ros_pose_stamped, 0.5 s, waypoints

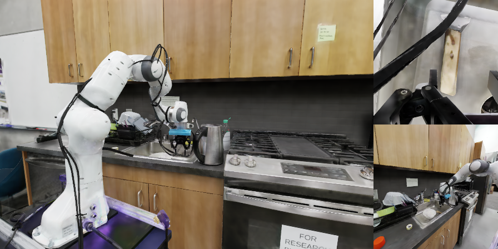R 653 -16 135, 0 0 -100, -33 94 0, 59. Camera -374 -591 501, 88 45 -14, 46 -89 0
pose: {position: {x: 0.6531, y: -0.0156, z: 0.1349}, orientation: {x: 0.170, y: -0.985, z: -0.001, w: 0.002}}
gripper: {position: 0.0594}

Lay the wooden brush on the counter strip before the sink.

pose: {position: {x: 0.6677, y: -0.0107, z: 0.0156}, orientation: {x: 0.157, y: -0.988, z: -0.003, w: 0.001}}
gripper: {position: 0.0602}
